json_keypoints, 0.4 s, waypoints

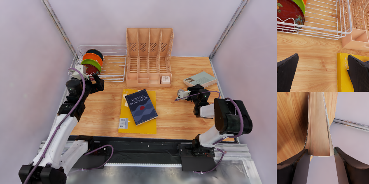R 389 -368 72, 92 0 -40, 40 1 92, 43. L 324 274 236, 95 -7 -30, 0 -97 23, 84. Camera -108 14 855, 51 2 -86, 1 -100 -1
{"right": {"points": [279.4, -368.3, 120.8, 376.5, -368.3, 43.6, 401.9, -367.9, 101.2]}, "left": {"points": [209.8, 281.8, 272.5, 324.2, 222.9, 248.5, 323.7, 324.4, 224.3]}}

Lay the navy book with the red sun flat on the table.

{"right": {"points": [285.0, -368.1, 123.1, 377.4, -368.1, 37.6, 409.8, -367.6, 106.5]}, "left": {"points": [209.8, 281.7, 272.6, 324.2, 222.9, 248.8, 323.8, 324.4, 224.6]}}
